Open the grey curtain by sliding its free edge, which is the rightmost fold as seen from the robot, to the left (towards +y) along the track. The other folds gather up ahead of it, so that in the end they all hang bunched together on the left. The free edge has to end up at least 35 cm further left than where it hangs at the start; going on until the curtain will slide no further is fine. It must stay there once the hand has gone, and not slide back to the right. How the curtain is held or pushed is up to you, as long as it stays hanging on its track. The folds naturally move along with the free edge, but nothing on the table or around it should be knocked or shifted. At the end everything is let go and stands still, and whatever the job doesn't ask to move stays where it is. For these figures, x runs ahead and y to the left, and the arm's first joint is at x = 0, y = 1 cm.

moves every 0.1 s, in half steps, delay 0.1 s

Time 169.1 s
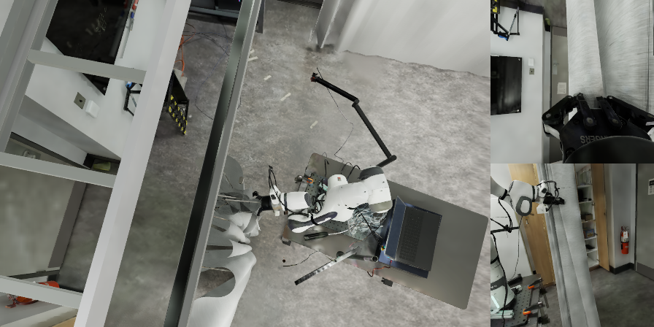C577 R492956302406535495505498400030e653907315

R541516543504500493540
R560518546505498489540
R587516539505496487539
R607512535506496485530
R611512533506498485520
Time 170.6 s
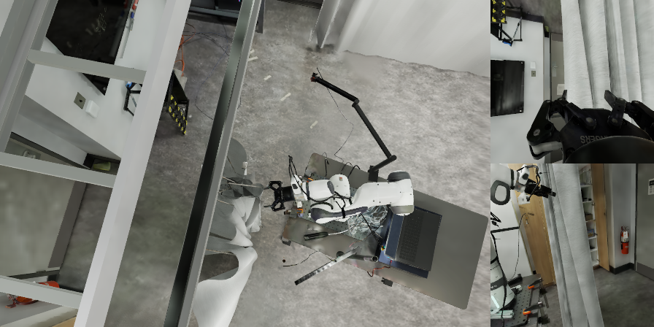C577 R519943309409540490509496400087e691931314

R531542524509508488500
R528542526507508487500
R522544526507508487500
R516546525507508489500
R513548522507508489500
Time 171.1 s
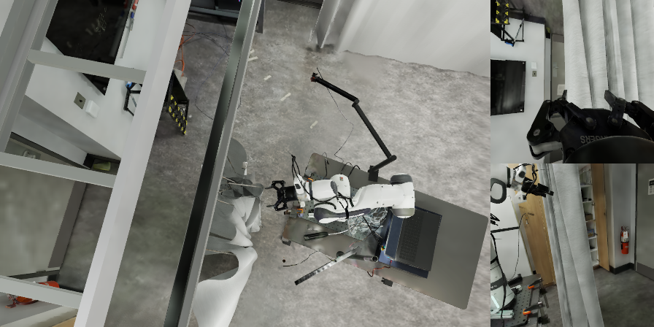C577 R522942310409541491508497400087e694935311

R509550523505508489500
R509552523505508489500
R509550523505508489500
R507542520504506491500
R507526514503504495500
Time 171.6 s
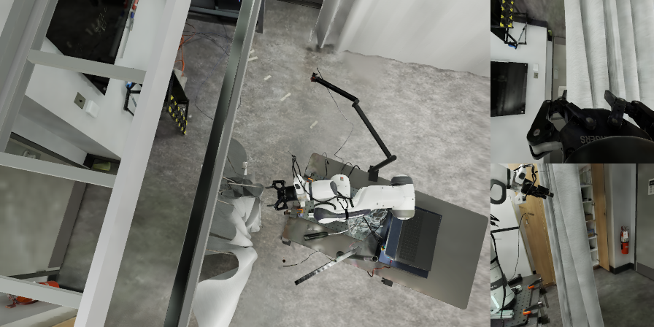C577 R523947311411545494506499400087e694936309

R504512507
hold
R501498496
R499496496
R499496496
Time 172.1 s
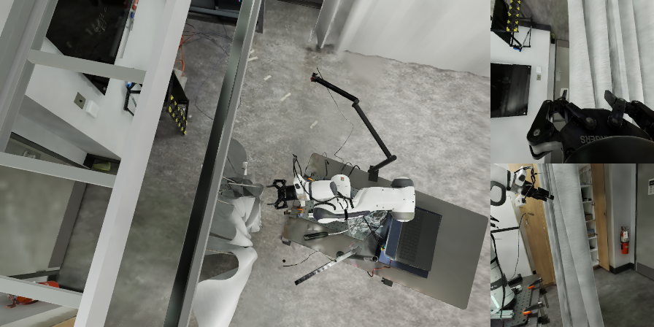C577 R524949313411546496504499400087e695937307

R499498496
R497498495
R497498495
R497498495
R497498495
R499498498
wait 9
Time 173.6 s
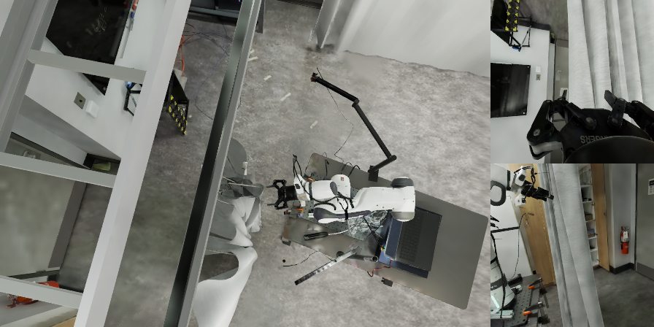C577 R524948312411546495505499400087e695937308

hold
hold
hold
hold
hold
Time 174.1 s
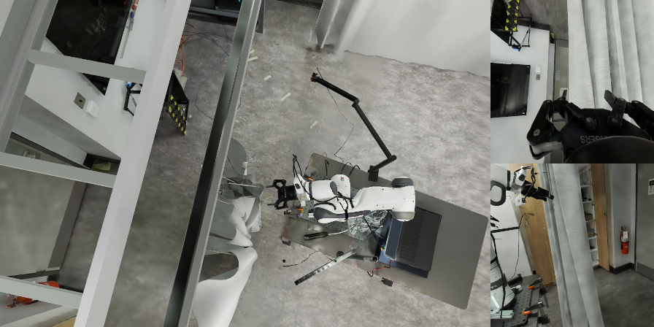C577 R524948312411546495505499400087e695937308

hold
hold
hold
hold
hold
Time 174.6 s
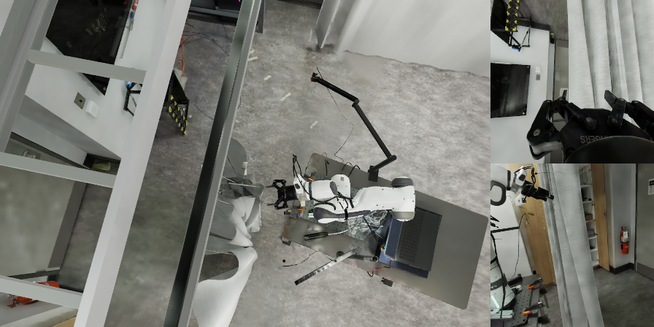C577 R524948312411546495505499400087e695936308

done
